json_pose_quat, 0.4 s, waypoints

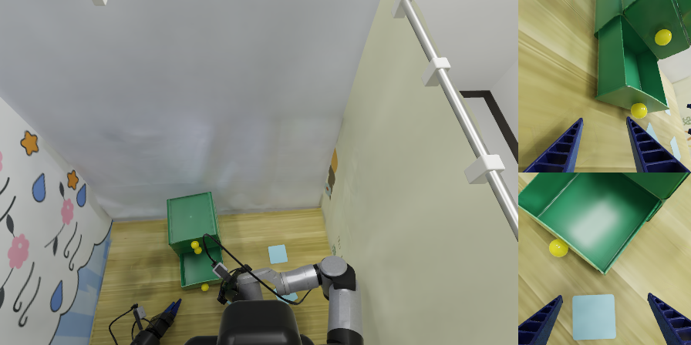R 296 82 106, 32 37 -87, 76 -65 1, 96. L 231 296 52, 82 -36 -44, 12 -65 75, 51. Camera 67 -22 1368, 49 -2 -87, -3 -100 0
{"right": {"position": [0.296, 0.082, 0.106], "rotation": [0.103, -0.879, -0.404, -0.231], "gripper": 0.096}, "left": {"position": [0.231, 0.296, 0.052], "rotation": [0.342, 0.812, 0.244, 0.405], "gripper": 0.051}}

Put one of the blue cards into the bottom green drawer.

{"right": {"position": [0.264, 0.078, 0.044], "rotation": [0.091, -0.885, -0.413, -0.197], "gripper": 0.097}, "left": {"position": [0.230, 0.297, 0.051], "rotation": [0.342, 0.812, 0.244, 0.404], "gripper": 0.052}}
